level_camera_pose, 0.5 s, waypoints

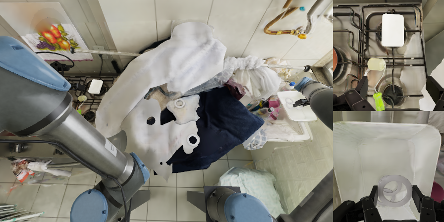R 868 845 485, -1 98 20, -100 0 -8, 56. L -535 691 507, 1 93 37, 100 0 -3, 88. Camera 901, -1 88 47, 100 1 0
R717711371499598520400500492056 L366673377501593537600500497088

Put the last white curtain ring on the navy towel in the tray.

R722724371499598520400500496046 L366672377502593538600500495088
